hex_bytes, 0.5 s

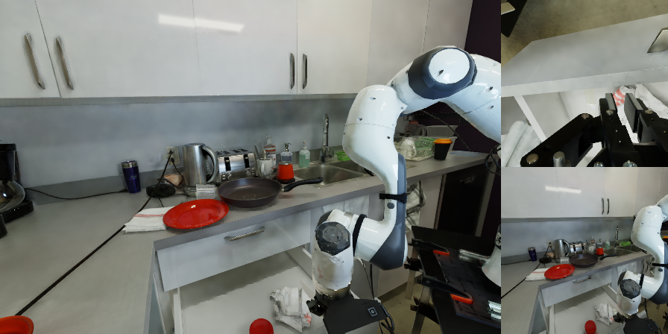R 198 566 469, 12 95 29, -98 17 -14, 17. Camera 375, -1 23 97, 100 6 0

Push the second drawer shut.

A847319C27EE87061EFD0
